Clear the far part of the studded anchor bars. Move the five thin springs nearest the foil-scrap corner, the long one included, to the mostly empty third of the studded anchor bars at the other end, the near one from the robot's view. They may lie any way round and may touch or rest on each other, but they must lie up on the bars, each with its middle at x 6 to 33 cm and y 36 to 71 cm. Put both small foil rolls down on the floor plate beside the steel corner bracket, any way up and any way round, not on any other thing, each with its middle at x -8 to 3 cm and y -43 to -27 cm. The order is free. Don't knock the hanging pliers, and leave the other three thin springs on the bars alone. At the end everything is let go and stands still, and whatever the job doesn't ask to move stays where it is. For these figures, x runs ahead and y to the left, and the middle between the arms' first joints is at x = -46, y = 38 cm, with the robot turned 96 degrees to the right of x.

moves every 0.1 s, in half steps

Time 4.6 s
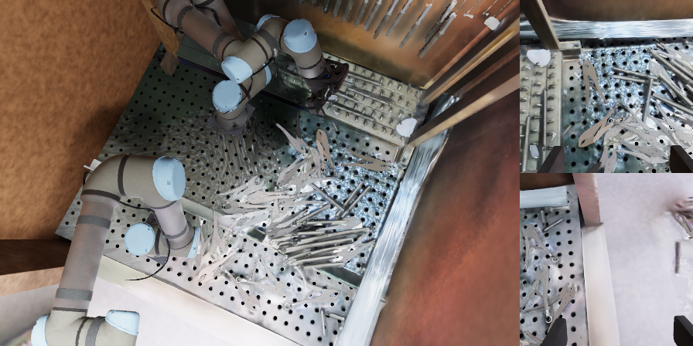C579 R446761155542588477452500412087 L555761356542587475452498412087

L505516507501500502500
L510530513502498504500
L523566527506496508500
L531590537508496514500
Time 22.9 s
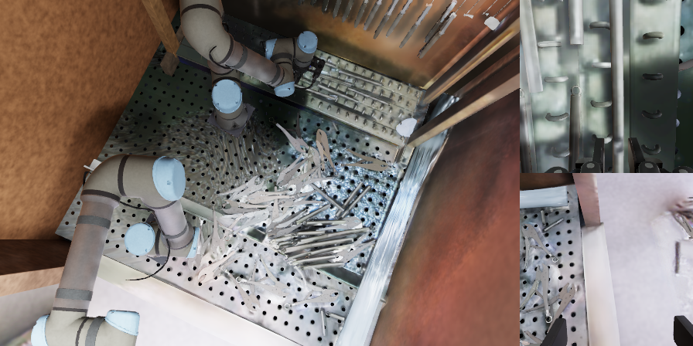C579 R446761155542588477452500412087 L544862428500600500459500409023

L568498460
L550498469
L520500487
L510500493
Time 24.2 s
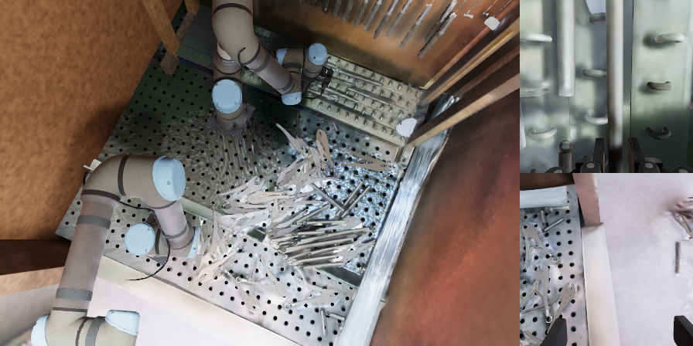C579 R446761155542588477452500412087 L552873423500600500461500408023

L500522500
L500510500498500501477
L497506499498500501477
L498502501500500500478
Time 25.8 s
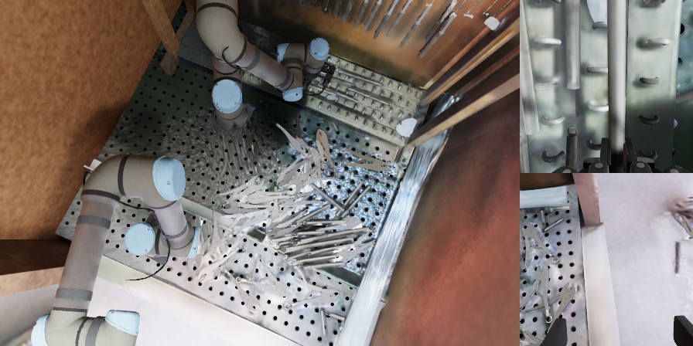C579 R446761155542588477452500412087 L552864423500600500461500408013

hold
L486500508
L470498517
L436498539
L411496552
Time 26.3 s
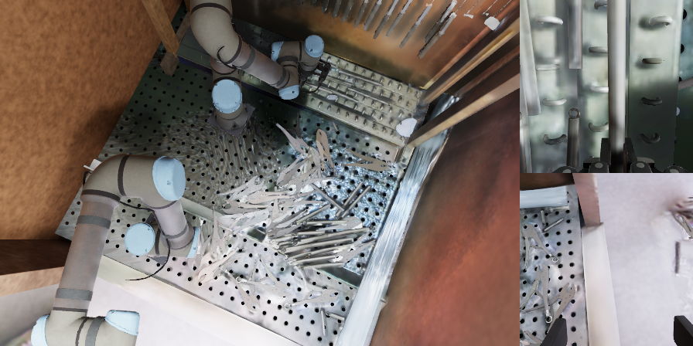C579 R446761155542588477452500412087 L545864427500600500461500408013

L383496566
L372494571
L363494577501500502490
L363494577
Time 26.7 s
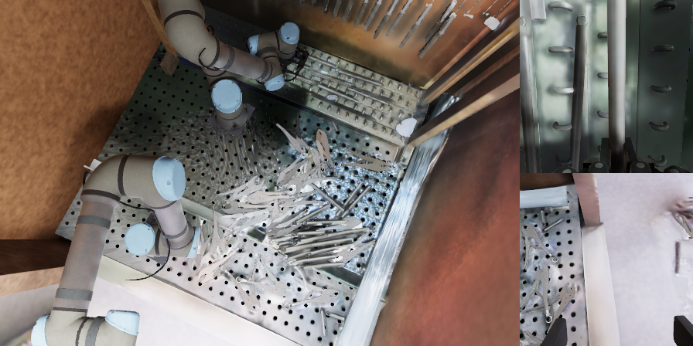C579 R446761155542588477452500412087 L522863440499600500461500408013

L363496577502502504490
L365496576
L363496577
L363494577
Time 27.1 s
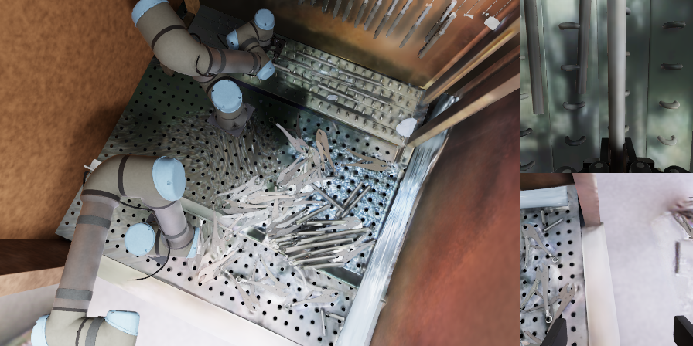C579 R446761155542588477452500412087 L497862454498600501460500408013

L363494577
L366494578501500502490
L376496571
L386496565
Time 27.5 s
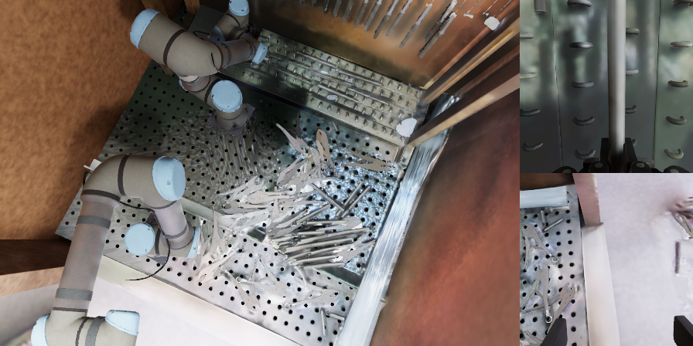C579 R446761155542588477452500412087 L473861467497600501460500408013

L420496546
L443496534
L476498515
L489498509
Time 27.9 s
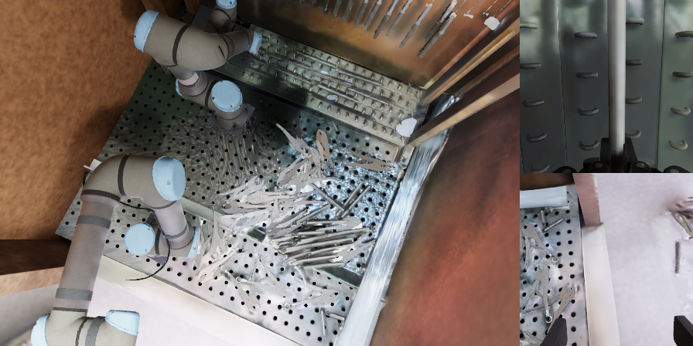C579 R446761155542588477452500412087 L464861473497600501460500408013

hold
hold
L500514500
L502526499
L502546499
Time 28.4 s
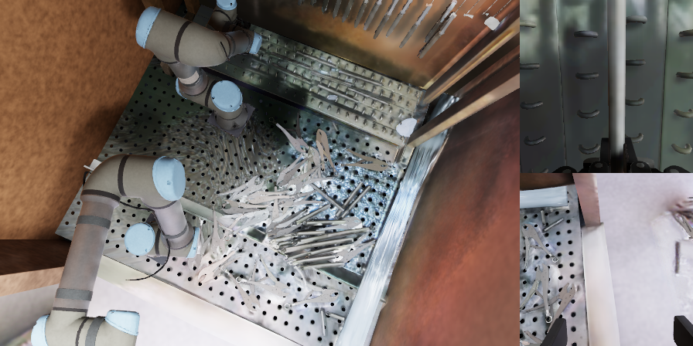C579 R446761155542588477452500412087 L464863473497600501460500408013

L502554499
L502554499
L501546497
L500530500
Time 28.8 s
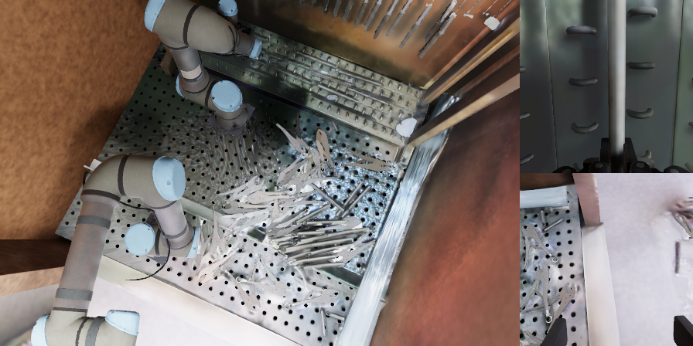C579 R446761155542588477452500412087 L464872473497600501460500408013

L499522498
L500508500501502502514
L499504498501502502510
L500500500500500500510
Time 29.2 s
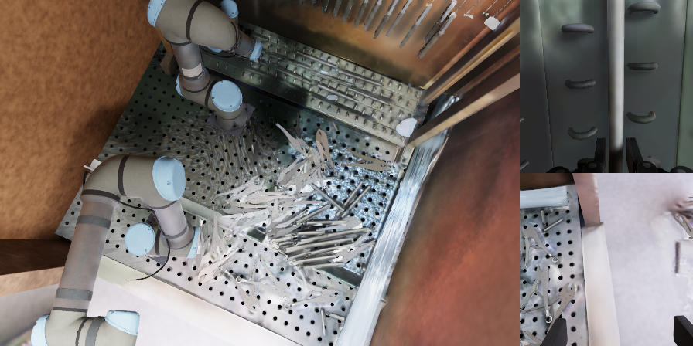C579 R446761155542588477452500412087 L464874473497600502460500409022

hold
hold
hold
hold
L500482500
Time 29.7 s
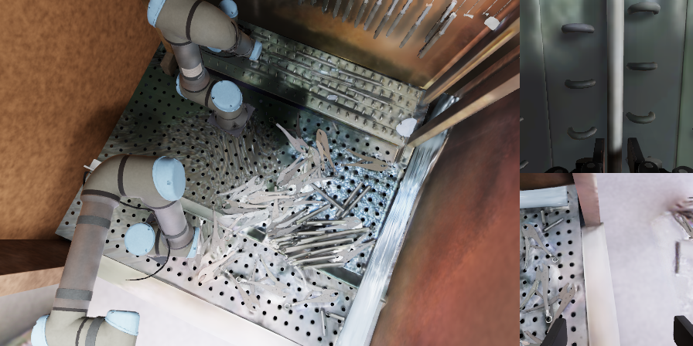C579 R446761155542588477452500412087 L464874473497600501460500408023

L500464500
L512446497
L521442493
L560456474
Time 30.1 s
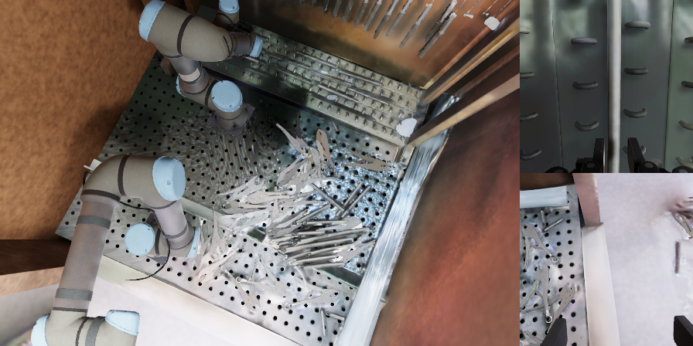C579 R446761155542588477452500412087 L467865472497600501460500408023

L592470460
L626490443
L635496439500502500500
L642502436
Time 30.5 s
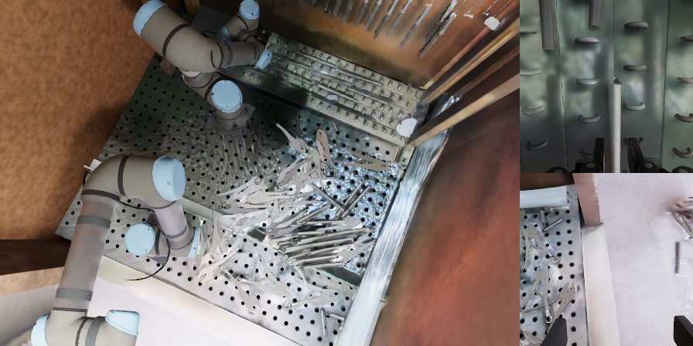C579 R446761155542588477452500412087 L489863462497600501459500409023

L642502436
L640502437497500499500
L642502436
L643502438
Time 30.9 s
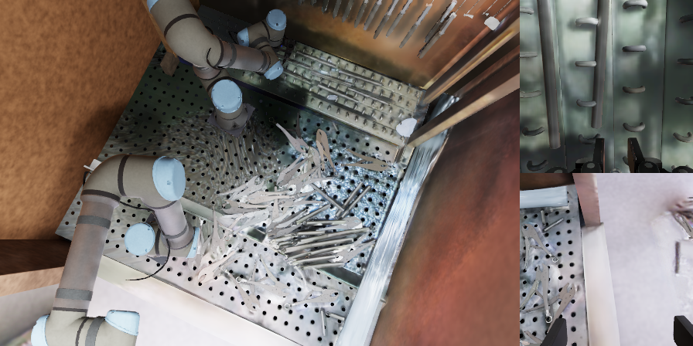C579 R446761155542588477452500412087 L515863451498600501459500409023

L644502435
L643502438499502498500
L642502436
L643502438
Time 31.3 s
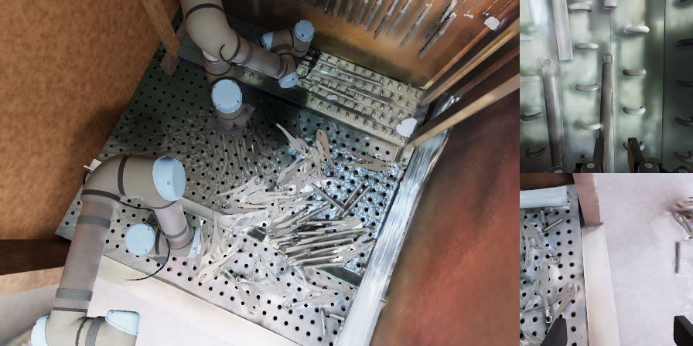C579 R446761155542588477452500412087 L541863440498600500458500409023

L645500437
L642502436
L642502436499500498500
L640502437
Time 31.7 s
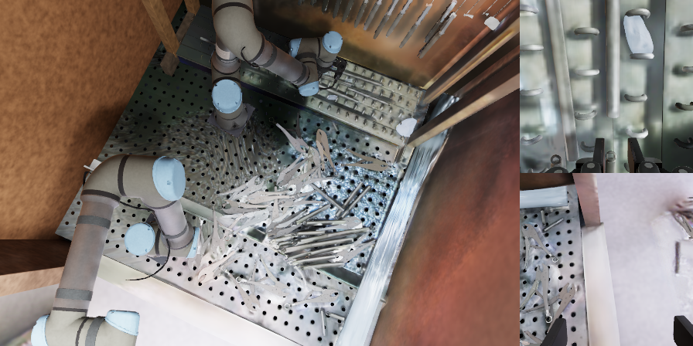C579 R446761155542588477452500412087 L567863428499600500458500409023

L641502438
L629502441
L618502446
L585502461
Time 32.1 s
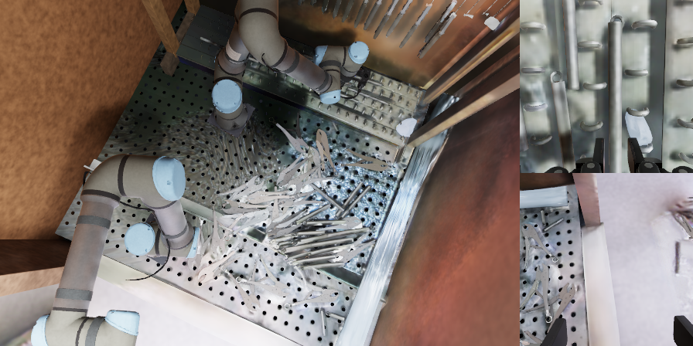C579 R446761155542588477452500412087 L590864418500600500458500409023

L562502471
L525502487
L510500493
hold
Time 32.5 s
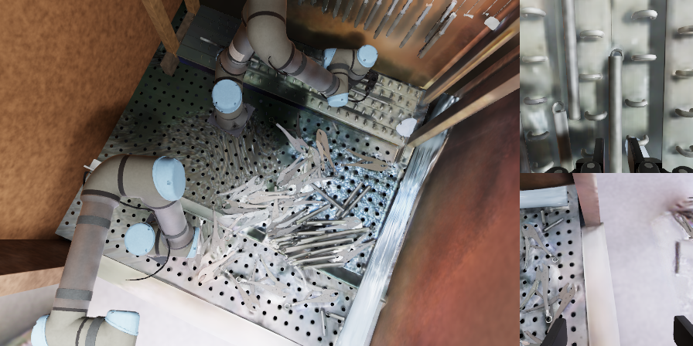C579 R446761155542588477452500412087 L596864416499600500458500409023

hold
L500516500
L499530498499496498500
L499544498
L497548499500494500500
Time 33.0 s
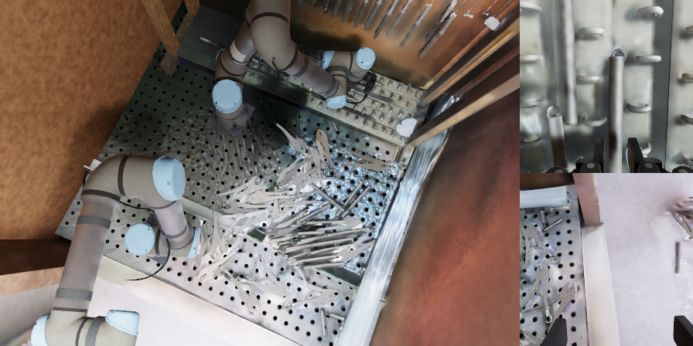C579 R446761155542588477452500412087 L596869415500600500460500408023

L498546501
L498540501
L498528501
L498520501
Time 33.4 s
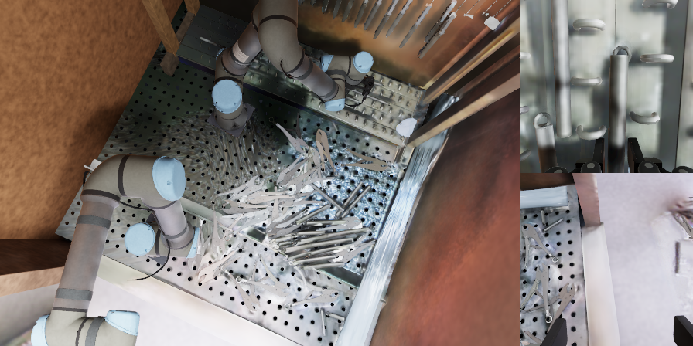C579 R446761155542588477452500412087 L596875415500600500461500408023

L500510500500500500477
L500506500500500500477
L500502500500500500478
L498502501500500500485
